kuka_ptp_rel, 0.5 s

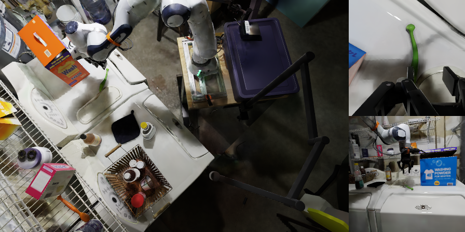R joints -1 21 2 -102 0 123 -64, 645 15 146, 1 1 -100, -91 41 0, 41. Camera 272 660 1192, -4 -25 -97, -99 14 0

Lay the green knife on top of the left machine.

PTP_REL {A1 0.33, A2 3.70, A3 0.42, A4 0.51, A5 -0.16, A6 3.17, A7 0.64}
